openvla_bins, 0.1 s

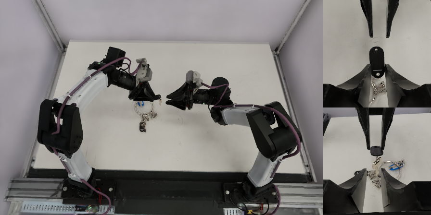R 30 -33 918, -99 -8 6, 10 -86 50, 19. L -37 -45 920, 90 30 31, -11 85 -51, 21. Camera 956, 0 -50 -87

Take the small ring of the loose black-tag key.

126 127 128 128 128 128 53 128 128 128 128 128 128 46
